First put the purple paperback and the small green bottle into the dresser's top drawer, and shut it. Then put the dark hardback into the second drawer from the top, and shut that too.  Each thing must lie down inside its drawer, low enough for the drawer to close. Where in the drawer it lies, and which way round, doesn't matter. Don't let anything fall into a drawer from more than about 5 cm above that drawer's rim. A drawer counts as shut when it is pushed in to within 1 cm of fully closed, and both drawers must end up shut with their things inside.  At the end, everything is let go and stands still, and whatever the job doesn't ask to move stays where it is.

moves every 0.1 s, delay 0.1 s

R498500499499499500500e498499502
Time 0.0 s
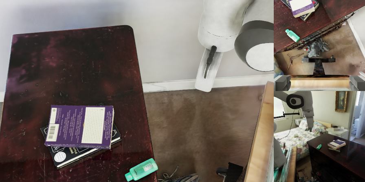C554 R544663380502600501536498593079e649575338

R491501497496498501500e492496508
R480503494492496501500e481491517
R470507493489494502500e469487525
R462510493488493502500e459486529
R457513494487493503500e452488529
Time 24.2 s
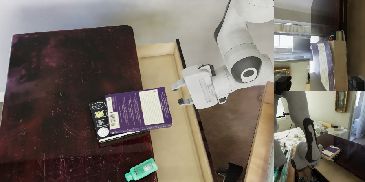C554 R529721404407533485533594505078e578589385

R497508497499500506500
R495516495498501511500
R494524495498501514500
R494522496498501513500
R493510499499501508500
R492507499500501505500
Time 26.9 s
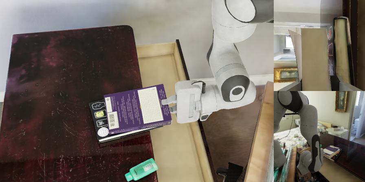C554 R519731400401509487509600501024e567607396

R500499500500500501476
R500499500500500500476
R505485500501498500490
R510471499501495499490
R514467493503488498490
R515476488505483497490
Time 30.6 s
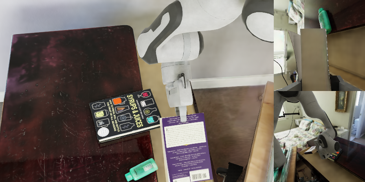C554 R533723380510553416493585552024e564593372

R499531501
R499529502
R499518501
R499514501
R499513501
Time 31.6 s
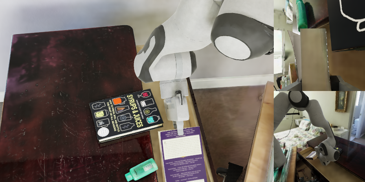C554 R533742380510553416493585552024e554607376

R500507500
R500505501
R500506501
R500506501
R500508500
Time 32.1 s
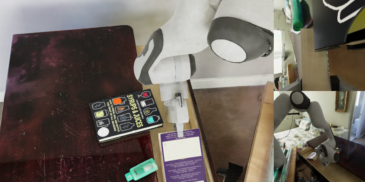C554 R533745380510553416493585552024e553610376

R500509500
R500505501
R499502501
hold
hold
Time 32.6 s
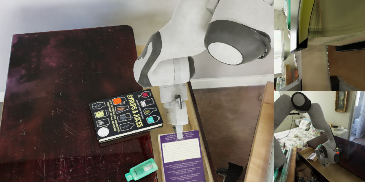C554 R533747380510553416493585553024e552612377

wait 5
R501503500502500500540
R501506501504500501540
R500514500508501503540
R500521500511501504530
R501526499514500504512
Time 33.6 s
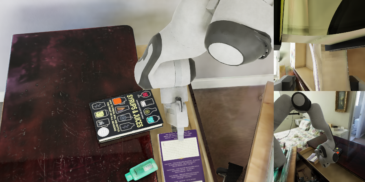C554 R533750380509557419492582557066e552612376

R501527499514500504508
R500526500513500504500
R501524500512500504500
R501517501509500503500
R501512500506500502500
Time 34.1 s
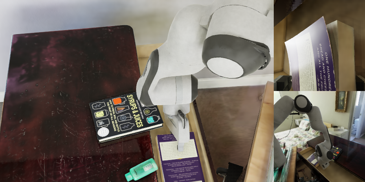C554 R533763381503576435487565575077e548615371

R499505507
R499503514
R498501519
R498499519
R499486514
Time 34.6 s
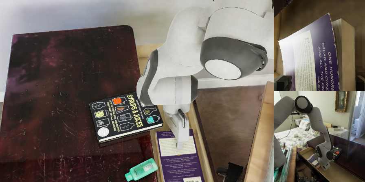C554 R532765385502578438486562577077e549615371

R499473509
R499456504503499500500
R499449502505498501500
R499449495508497501500
R497451492510496501500
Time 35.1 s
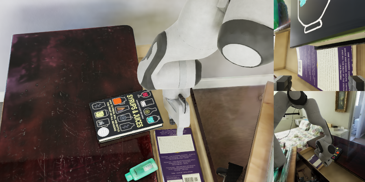C554 R531746389501581441484558580077e556601367

R496459491513494501500
R494464492515492502500
R495473495514492502500
R496476495512493502500
R498487499506497501500
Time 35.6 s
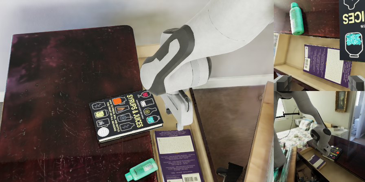C554 R528727385504592461472539588077e571584356

R501496500
R502503502
R500502502
hold
hold
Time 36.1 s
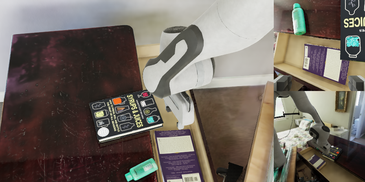C554 R528725384504593464471536589077e574582355

hold
hold
hold
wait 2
R497501497502499500500e499501496
R491503490505497499500e496502488
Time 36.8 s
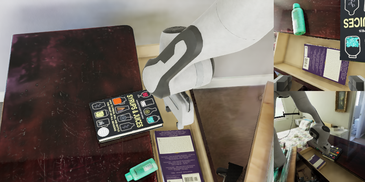C554 R527725384504593464470535589077e573582353

R483505478509496499500e493505476
R477507467513494499500e492507466
R474506461515493501500e494508459
R473504457516493503500e498508456
R475502457514494504500e502508457
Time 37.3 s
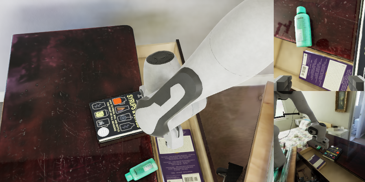C554 R517727370506598483461518590077e571585340

R479500459512494505500e505507461
R485499467509495505500e506506470
R491498481506498504500e505503482
R498499494e502501495
R500500503
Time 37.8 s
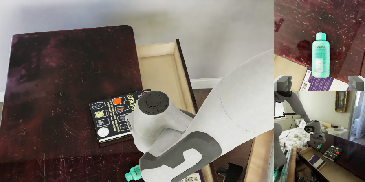C554 R508728353500600500453500588077e573588324

R500500503
hold
hold
hold
hold
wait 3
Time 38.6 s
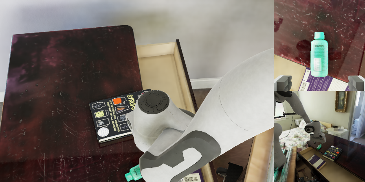C554 R508728353500600500453500588077e572588324

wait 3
R495509496500500500487
R489519493500500500487
R490517495
R493516498500500500508
R495512498
R495511498
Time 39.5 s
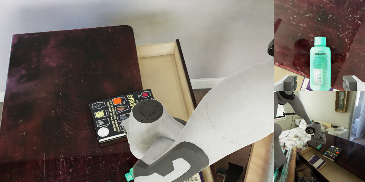C554 R505734351500600500453500588062e567593322

R496513500
R498511499
R499509500
R499508501
R499507499
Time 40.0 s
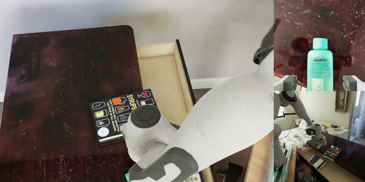C554 R504739351500600500453500588062e563597322

R499506500
R499507501
R499507500
R499509500
R499510501
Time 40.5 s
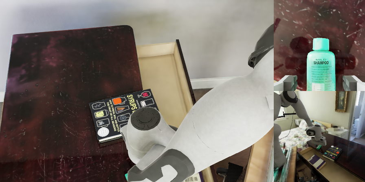C554 R504742351500600500453500588062e562598322

R499506501
R499503501
hold
hold
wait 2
R500501500500499500468
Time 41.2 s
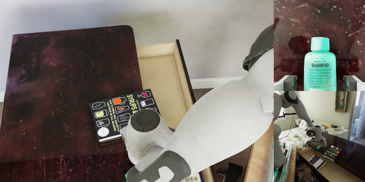C554 R504743351500600500453500588062e560600322

R500500500500499500468
R500500500500500500481
R500500500500500500492
R500500500500500500492
R500500500500500500492
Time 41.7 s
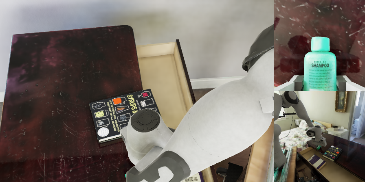C554 R504744351500600500452500588039e561599322

R500484502
R501469504
R508467514500503499490
R515479524500505499490
R519495533500506499490
R517497531499506500490
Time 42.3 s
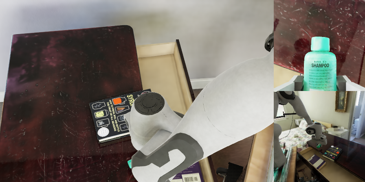C554 R507734358500600500457500590039e566592324

R517496530499505501490
R517497530500505501490
R516496530500505500490
R515495531499504500490
R515494531499504500490
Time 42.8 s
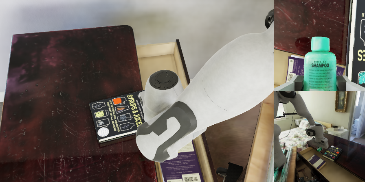C554 R515732374500600500466500594039e566590332

R516495531499504501490
R515495530499503500490
R515495530499503500490
R516497530499504500490
R518498530499504501490
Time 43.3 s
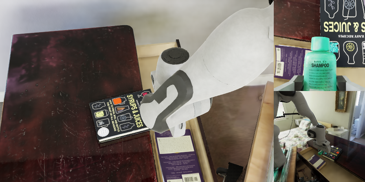C554 R523730391499600500473500596039e566588340

R518501530500504500490
R517502530500504500490
R512505531500504500490
R509508532500504500490
R504511533499504500490
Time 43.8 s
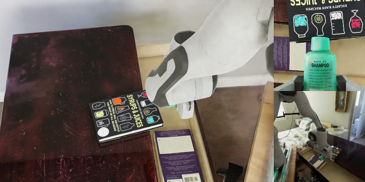C554 R532731407499600500481500598039e564590348

R502514531499504500490
R498518529
R497522527500502500490
R494528520
R491531516500501499490
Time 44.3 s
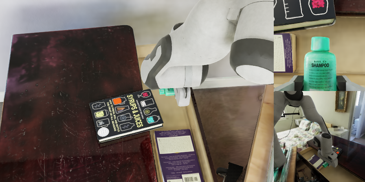C554 R533738421499600500487500599039e556598356

R491533512
R493534510
R497534505
R499533503
R499520500
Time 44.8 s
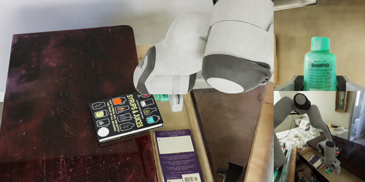C554 R530757427501600499488501599039e547614363

R498516500
R499515500
R501515501
R501514502
R498509501
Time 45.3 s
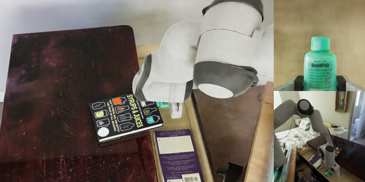C554 R530766427501600500488500599039e544622366

R499508500
R501509501
R499507501
R499505501
R500505500
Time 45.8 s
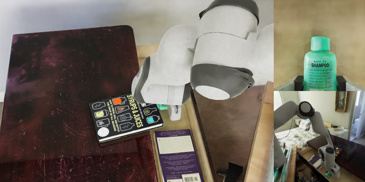C554 R530770427500600500488500599039e543626367

R500505500
R500505500
R500506501
R499506501
R500504501
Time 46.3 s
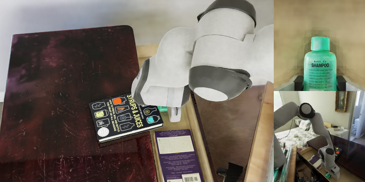C554 R530773427500600500488500599039e542628368

R500502501
hold
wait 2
R500499500500500500520
R500499500500500500520
R500487500500500500517
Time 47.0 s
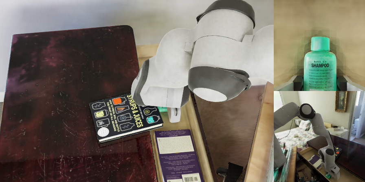C554 R529773427500600500488500599049e543627368

R500475500
R502458500500500501500
R503452498
R511461502498500506500
R517472506497500511500
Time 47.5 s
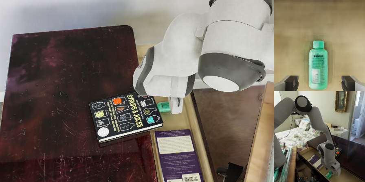C554 R529760428499600500487499599058e546617365

R516489508498500509500
R506496504499500503500
R495502494
R496502493
hold
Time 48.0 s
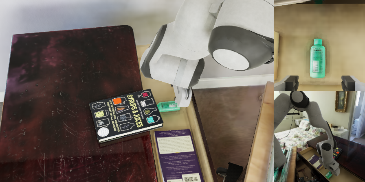C554 R533753429489599498487501599058e552608371

R502499503
hold
R498499498
hold
hold
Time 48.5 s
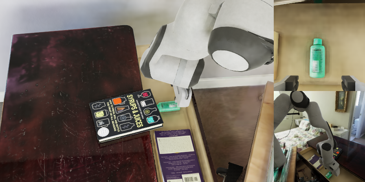C554 R533753429489599498487501599058e552609371

hold
hold
hold
R506498503499499504474
R511496507498499509474
R519495514496499515488
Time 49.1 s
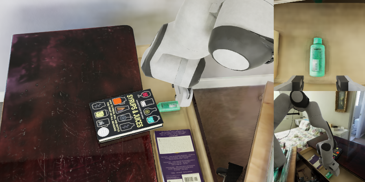C554 R535752430486599497487501599033e553608372

R523495518495498518510
R525496517494497520500
R524496515494497519500
R524498514495498519500
R524500513495498519500
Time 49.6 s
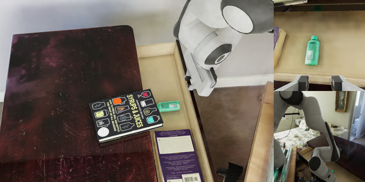C554 R547750437456589487482506598030e564604389

R523509510497500519500
R523518509499503518500
R510527502501506518500
R499530496502506518500
R493531497501504516500
